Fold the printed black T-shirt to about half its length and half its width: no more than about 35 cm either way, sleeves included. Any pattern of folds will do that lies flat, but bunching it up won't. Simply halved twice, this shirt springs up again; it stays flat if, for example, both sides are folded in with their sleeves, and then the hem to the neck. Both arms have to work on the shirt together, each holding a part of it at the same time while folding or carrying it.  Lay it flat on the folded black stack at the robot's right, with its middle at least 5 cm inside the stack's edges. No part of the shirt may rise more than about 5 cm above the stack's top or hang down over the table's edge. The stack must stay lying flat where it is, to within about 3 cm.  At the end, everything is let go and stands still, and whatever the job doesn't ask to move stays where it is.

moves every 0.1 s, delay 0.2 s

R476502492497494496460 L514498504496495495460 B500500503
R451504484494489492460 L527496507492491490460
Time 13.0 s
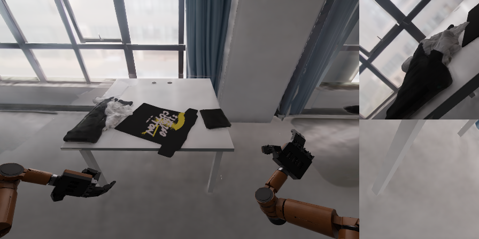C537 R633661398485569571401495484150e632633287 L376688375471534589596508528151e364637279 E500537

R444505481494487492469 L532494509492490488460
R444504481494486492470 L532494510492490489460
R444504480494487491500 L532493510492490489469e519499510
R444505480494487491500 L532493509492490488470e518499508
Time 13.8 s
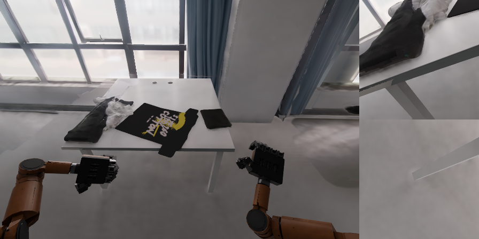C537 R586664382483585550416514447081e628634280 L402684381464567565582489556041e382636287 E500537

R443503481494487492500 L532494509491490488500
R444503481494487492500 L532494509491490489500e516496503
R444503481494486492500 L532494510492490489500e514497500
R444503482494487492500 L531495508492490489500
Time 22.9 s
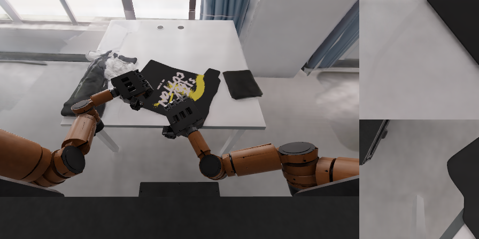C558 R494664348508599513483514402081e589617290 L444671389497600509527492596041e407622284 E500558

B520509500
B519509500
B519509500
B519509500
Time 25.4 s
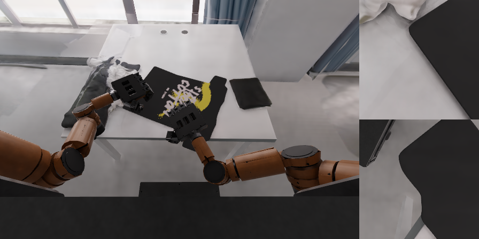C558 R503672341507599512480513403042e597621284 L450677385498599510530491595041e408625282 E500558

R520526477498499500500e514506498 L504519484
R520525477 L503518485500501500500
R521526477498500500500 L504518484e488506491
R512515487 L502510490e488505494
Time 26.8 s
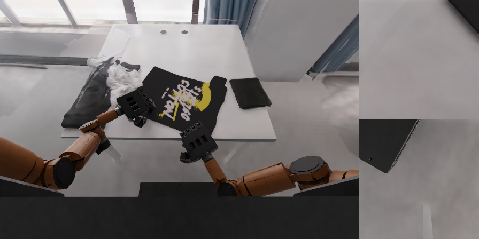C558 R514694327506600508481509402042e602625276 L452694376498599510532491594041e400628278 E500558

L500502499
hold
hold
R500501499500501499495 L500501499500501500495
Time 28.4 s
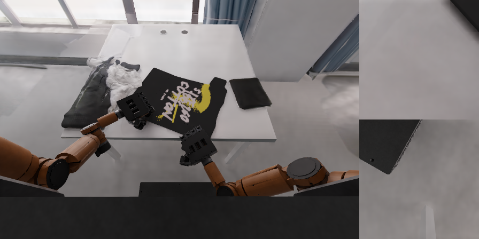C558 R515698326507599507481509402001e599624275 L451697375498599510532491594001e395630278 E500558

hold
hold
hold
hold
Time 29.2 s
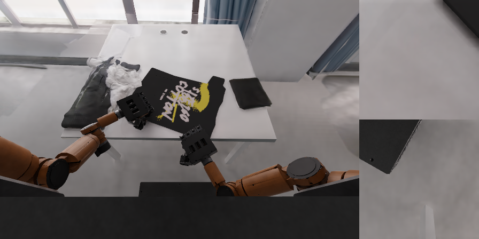C558 R515698326507599507481509402000e603625277 L451697375498599510533491594001e396630275 E500558

R526470500498495501500 L515485481497493501500
R527471501498495501500 L515484482497493500500e503500466
R526471503497495501500 L515484483498493500500e498499470
R527472507497494500500 L517485483498494501500
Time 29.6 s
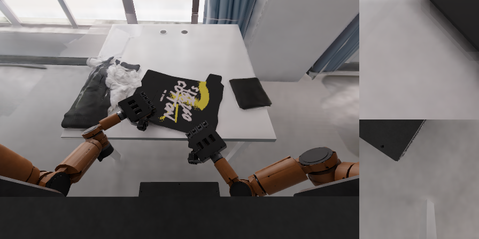C558 R524685324506600505489506401000e619625286 L456690369497600506522495597001e400629264 E500558

R527473509497494501500 L517485485498494500500
R528473511498495500500 L517485486498494500500
R528473512498494500500 L517486486497494500500e495498484
R527473512497494500500 L518485485497495500500e491499487
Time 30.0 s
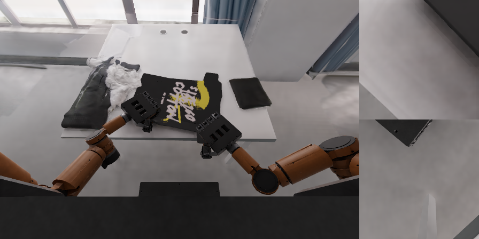C558 R536673327506600502498502400000e637621294 L463684362495600502513498599000e402628254 E500558

R517485508499497500500 L511492491
R505497502 L503498498
hold
hold
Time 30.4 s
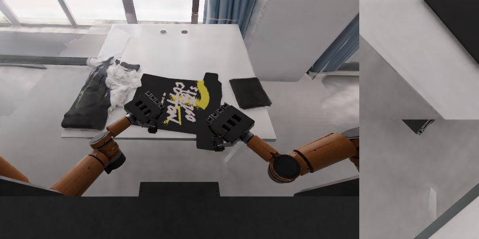C558 R542667330505600500503500400000e649616299 L468680359495600499509501600000e401627250 E500558

hold
hold
R495510498503502500540 L479504504502501500540
R491520496506504500540 L459508508503503500540
R489524494507504499540 L451510510503504500540e452513510
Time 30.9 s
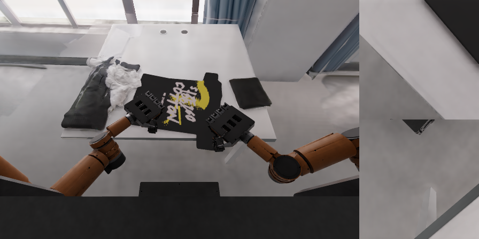C558 R542668330505600502501502400025e646617297 L465680360496600501510500600027e396628251 E500558

R489524494508504499531 L451509511504504500529e453510511
R488524493508504500516 L452509510503504501513
R488524493507503500500 L452510510503503501500
R490523494506503499500 L456511510503503500500
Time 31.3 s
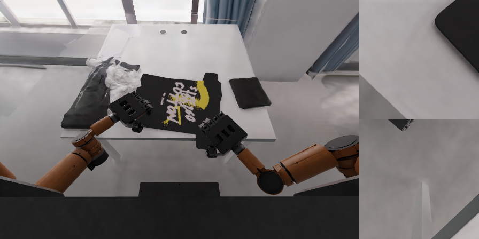C558 R537679328506599513495513401074e635623291 L444684364496600506515495599072e380632255 E500558

R491524496506503499500 L460512508502503499500
R495524498503502500500 L478516505
R499524500 L494520503
R500518502 L501514502
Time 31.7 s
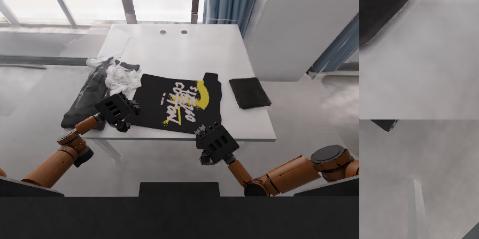C558 R534689327507598520491520403074e625626285 L428690367497599510519491598072e372633259 E500558

R500512503 L501508502
R505506510501499500500 L504504507500499500500
R510502518501498500500 L508502511
R513500522500498499500 L509500513500498500500
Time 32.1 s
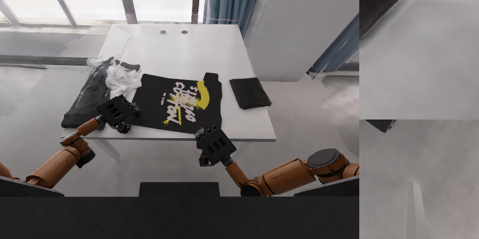C558 R534695329506598520492521403074e623626284 L429694369497600509519491598072e375633262 E500558

R513498523500498499500 L509500513500497500500
R513497523498498500500 L509500513500497500500
R513497522496498500500 L510500512
R513497522496498500500 L510500511500498500500
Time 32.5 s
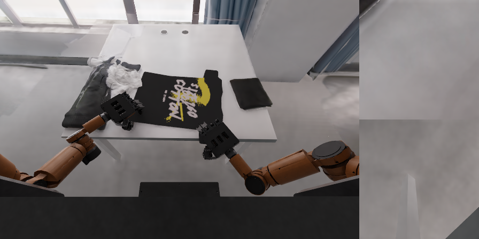C558 R540695338506598519495519402074e629624291 L434694374497600509515491598072e380633265 E500558

R513498523496497500500 L509500511500497500500
R514499523495497500500 L509500511500497500500
R514500523494498500500e520488514 L510500511500497500500 B501500495
R500500500500500500500 L500500500500500500500 B500500500
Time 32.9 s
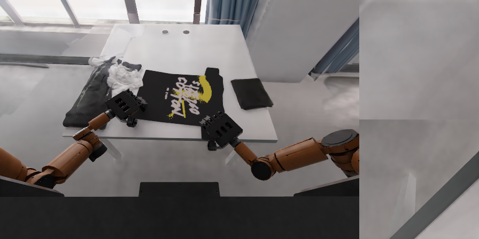C558 R545694347505599512499512401073e637620298 L437693378497600509513491599072e384632268 E500558

R500500500 L500500500
R499498498
hold
hold
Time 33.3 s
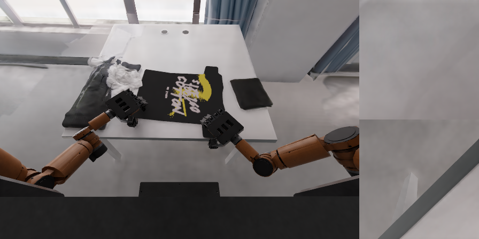C558 R545693346505599512499512401074e638619299 L438693377497600509513491599072e384632268 E500558

hold
R501500496498501501468 L502499498500499500470
R502499491496503501468 L504499497500498501470
R501503493498502500500 L503503497
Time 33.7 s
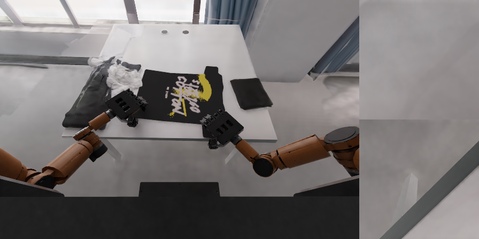C558 R545693345505599510499510401041e638619299 L438693377497600509512491599040e385632267 E500558

R499506498 L501506499
R500504500 L500504500
hold
hold
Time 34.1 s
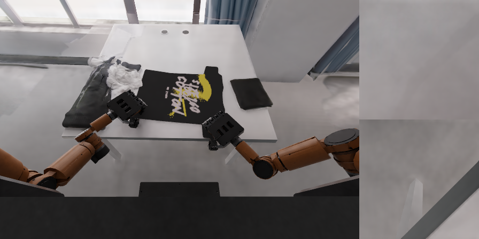C558 R545695344505600509497509400041e638619298 L439694377496600509511491599041e386632266 E500558

hold
R500501499500500500495 L500501500500500500495
R500501499500500500495 L500501499500500500495
R500502498500500500493 L499502498500500500493
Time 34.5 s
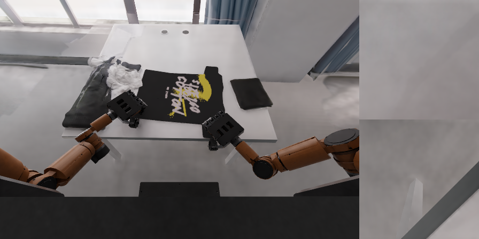C558 R545695344505600509497509400037e638620298 L439695377496600509511491599036e387632266 E500558

R501503497500500500493 L499503498500500500493
R501503497500500500493 L499503498500500500493
R501503498500500500493 L499503498500500500493
R501503498500500500493 L499503498500500500493e493501499
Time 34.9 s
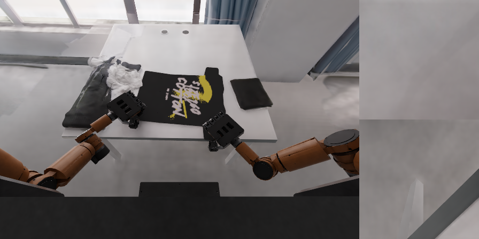C558 R545696343505600509497509400025e638620297 L439695376496599509511491599022e386632266 E500558

R501503498500500500493 L499503498500500500493e492501500
R500502499500500500494 L500502498500500500495
R500500500500500500495 L500501499500500500495
R500500500500500500495
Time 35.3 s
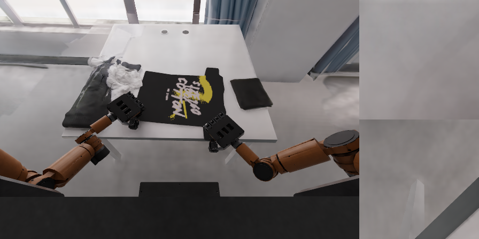C558 R546697342505600509497509400010e638620297 L438696375496599509511491599005e385632266 E500558

R500500500500500500495
hold
hold
hold
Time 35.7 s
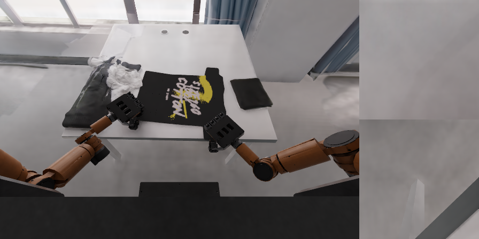C558 R546697342505600509497509400000e638620297 L438697375496599509511491599000e385632266 E500558

hold
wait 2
R501491496 L501495496
R503482492498500500500 L503490491499499500500
R504479492 L503489489498499500500
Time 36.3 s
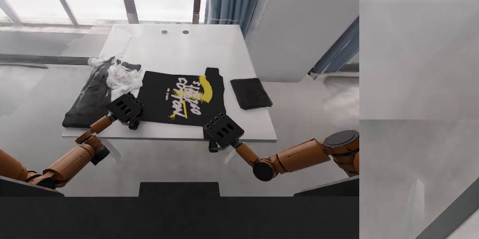C558 R546695342505599509497509400000e639620297 L438696375496600509511491599000e384632264 E500558

R504478492498500500500 L503489489
R503488495 L502494493
R501498499 L500499498e493500500
Le494500502
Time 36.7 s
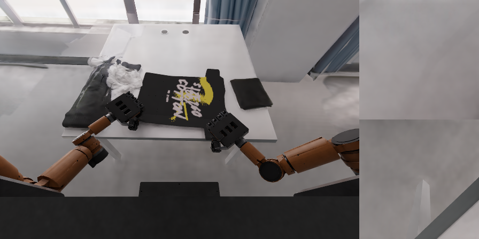C558 R547687338505600506497506400000e644618297 L440692371496600507510493599000e383632260 E500558

hold
hold
hold
hold
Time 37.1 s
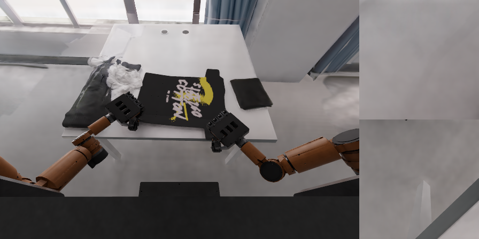C558 R547688338505600506497506400000e644618297 L439692371496600507510493599000e381632260 E500558

hold
R503485497499500500500 L503493494498500500500
R507470494498500500500 L505485487497500500500
R508466495497500501500 L506483485497500501500
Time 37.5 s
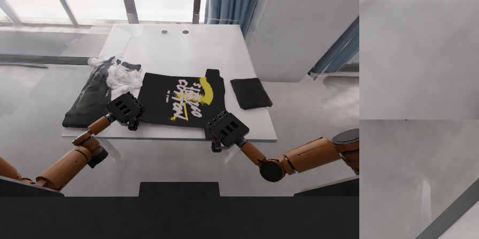C558 R548685338506600505497506400000e646617298 L440690370496600506510495599000e380632259 E500558

R508466497497499501500 L506483485
R509466499497499501500 L506482486498500501500
R509466501496500500500 L507483486496500501500
R505481501 L504491493
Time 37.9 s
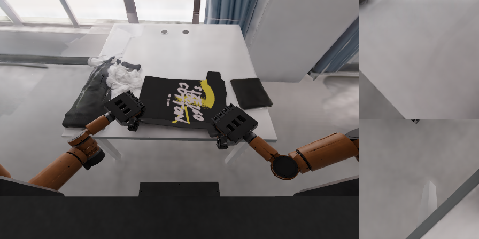C558 R551670336505600501498501400000e653614299 L443683363496600501509499600000e374632256 E500558

R501495501e504500496 L500498499
Re502502495
hold
hold
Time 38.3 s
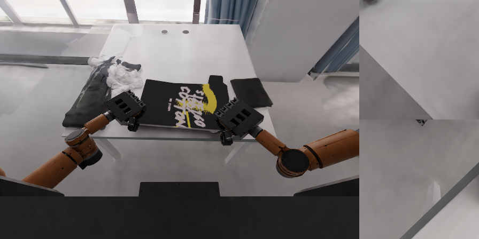C558 R553665337505600499498499400000e657612299 L444680362495600499510501600000e369632256 E500558

hold
hold
hold
hold
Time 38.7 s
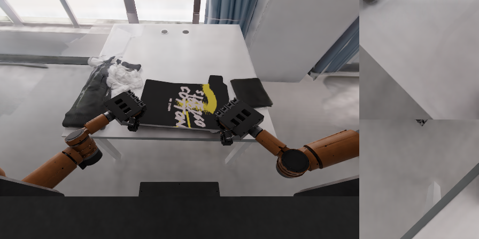C558 R553665337505600499498499400000e657612298 L444680361495600499510501600000e370632255 E500558

R499514487502500500500 L501501492505500499540e523498476
R498528475503500500500 L502502483509500499540e538495460
R498534473503500500500 L503508479504499498515
R498535477503500500500 L502512481502500499500
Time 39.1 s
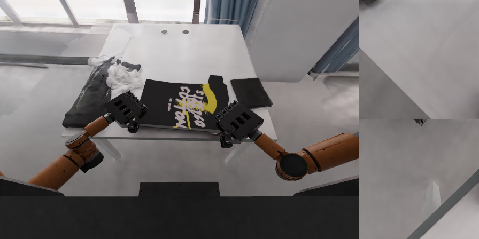C558 R552671331505600501498501400000e655615296 L444680358495600508510493599043e375631249 E500558

R498535482503499499500 L501515484
R498534485503499499500 L501517486
R499531489 L501516493
R499529492502500500500 L501516498e498501505
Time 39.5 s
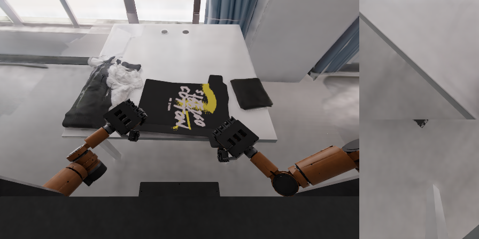C558 R551686324505600506498506400000e649620290 L445686351495599510511491599041e383629241 E500558

R500522496 L501514500e495502507
R500516498 L501514500
R500508500 L500511500
L501508500
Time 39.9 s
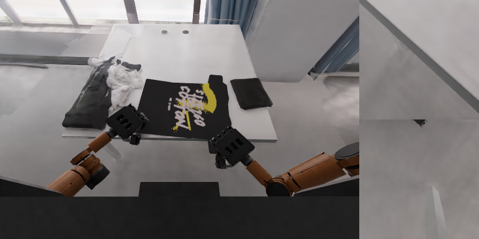C558 R551696322505600508498508400000e644623287 L445693351496599509510491599041e384629242 E500558

L501504500
Le494501502
Le494501502
hold
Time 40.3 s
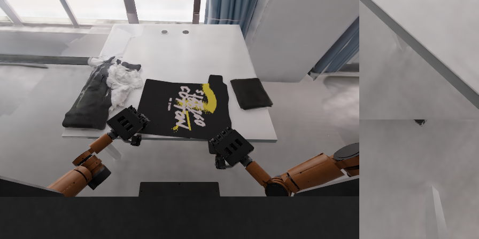C558 R551696322505600508498508400000e644623287 L445695351496599509510491599041e384629243 E500558

hold
hold
hold
hold
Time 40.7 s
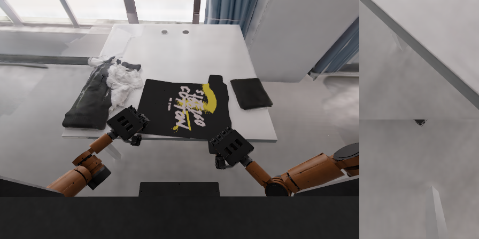C558 R551696322505600508498508400000e644623287 L445695351496599509510491599041e383630244 E500558

L500501501500500500495
L500502502500500500495
L500502503500500500493
L501503503500500500493
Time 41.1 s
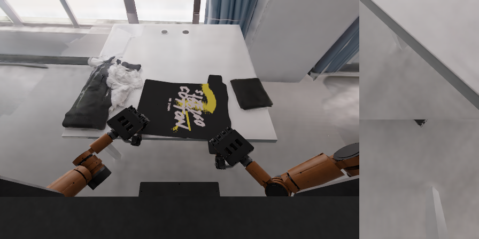C558 R551696322505600508498508400000e644623287 L445695351496599509510491599034e383630244 E500558

L501503503500500500493
L501502503500500499493e495501505
L501502503500500500493e495501505
L501503502500500500493
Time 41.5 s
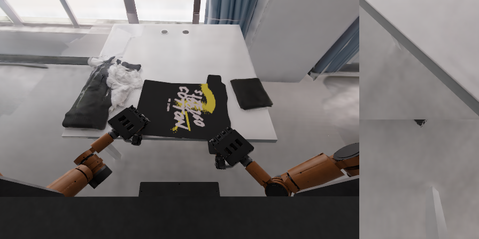C558 R551696322505600508498508400000e644623287 L445696352496600509510491599020e384630245 E500558

L500502502500500500495
L500500500500500500495
L500500500
L499502500
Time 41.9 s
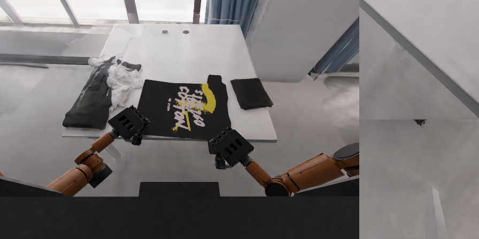C558 R551696322505600508498508400000e644623287 L446696353496600509510491599002e383630246 E500558

hold
hold
hold
R501483501 L501492500499500501500
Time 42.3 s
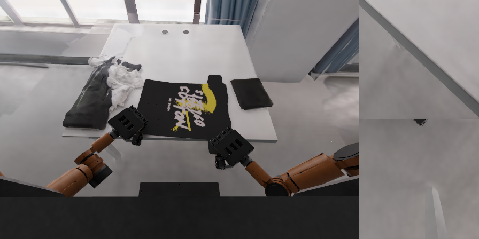C558 R551696322505600508498508400000e645623287 L446697352496600509510491599001e382630246 E500558

R502467502498500500500 L502483499498500501500
R503462504497500501500 L502480499497500501500
R503462506497500501500 L502481500497500501500
R504464510497500500500 L503481502498500501500
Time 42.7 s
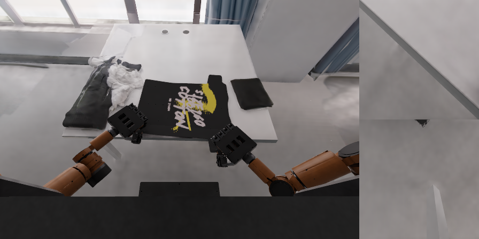C558 R552685322505600506499506400000e649620289 L446691352496600505510495599001e379630246 E500558

R504464514496500500500 L503482503497500501500
R504464516496500501500 L503482504
R504464516497500501500 L503482505498501500500
R502480510e508496499 L501490503e485501513
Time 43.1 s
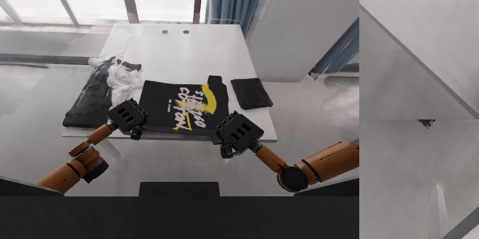C558 R553670327505600500499500400000e656616293 L447683353494600501510499600001e373631248 E500558

R500495503e503502494 L500497502
hold
hold
hold
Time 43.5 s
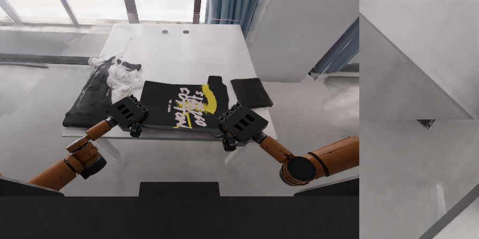C558 R554665330504600499499499400000e659613294 L448681354495600500510501599001e368631252 E500558

R502488515498500500500 L501494506498500501500
R504476530497500500500 L502487511497500501500
R505473538497500500500 L503485515497500501500
R505476539496500500500e509487511 L503488516497500501500
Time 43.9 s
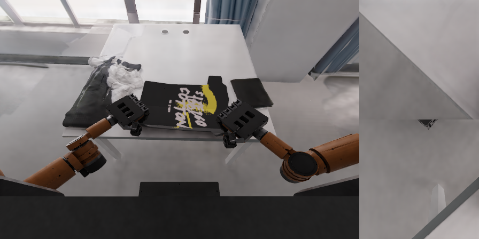C558 R555660336505600496499496400000e661611296 L448678356494600497510504599001e365631258 E500558

R504483542497501501500e507489509 L502491518497501501500
R504490544496501501500 L502495519496500500500
R505497545496500500500 L502499520497500500500
R505502545497500500500 L502501519497501501500
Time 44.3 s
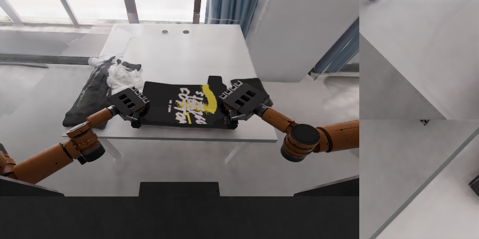C558 R557653353504599489499489401000e664605303 L449675364494599490510510599001e358628275 E500558

R505509544497500499500 L502504519496500501500e495489534
R504513543497501500500e493497509 L502506519497500501500
R504520539497501500500e490503505 L501509517497501501500
R503526534496500500500 L501512514496500500500
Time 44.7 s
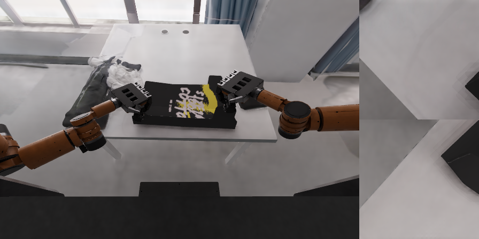C558 R558657372504599484499484401000e662601309 L450677371492599485510516598001e357625287 E500558

R502529530496500500500 L501514512497500500500
R503532528497500499500 L501515509497500500500
R502532519497500499500 L500515505497500501500e504496511
R501530512 L500514502497500501500e504497508
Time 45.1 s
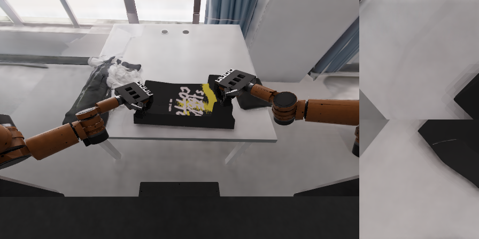C558 R559670385504597478499478402000e656604309 L450683376492598480510521597001e359623293 E500558

R501530508498500500500 L499515502498500501500
R501531507497500500500 L501515500497500500500
R502518505 L500509500
R502505504
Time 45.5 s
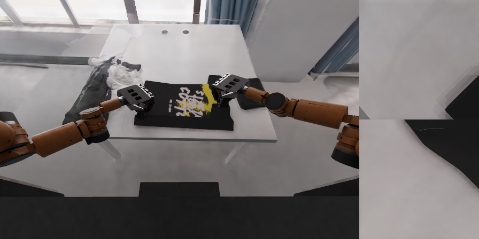C558 R559683388503596474499474404000e649610308 L450690377491597475510526596001e362623295 E500558

hold
hold
hold
R500490500500500500540 L500490500500500499540
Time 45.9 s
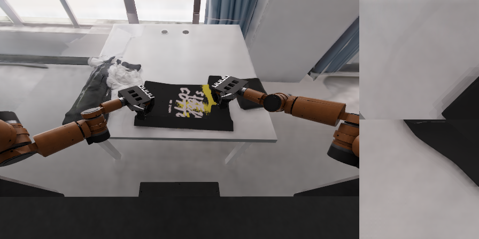C558 R560684389504596474499474403000e648609309 L450690377491596475510526596001e362622296 E500558

R500481500500500500540 L500481500500500499540
R493481500501501501522 L492475499501500500520
R489484502503502500500 L484472498502501500500
R481489505506502500500 L470469495504502500500
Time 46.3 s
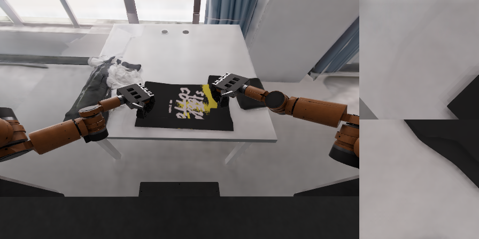C558 R559678390505597476499476403045e648609309 L450683377493597475510526596046e355619298 E500558

R475493507509501500500 L460466493505503500500e446475501
R472493507510501500500 L457467492505503500500e447471497
R472493507510502500500 L456467493506503501500
R472494507510502500500 L456467492506503501500
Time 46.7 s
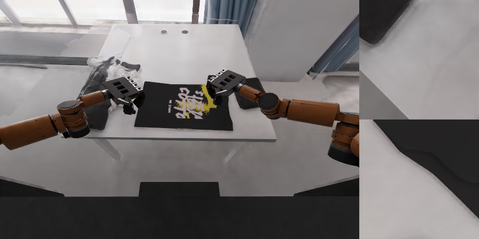C558 R549674393505599488496488401046e642610310 L435668374493598482513519597047e336610299 E500558

R472494507510502500500 L457467492505503501500
R472494507510502499500 L457468492505502500500
R472494507510501499500 L457467492505502500500
R483496504505500500500 L475483494
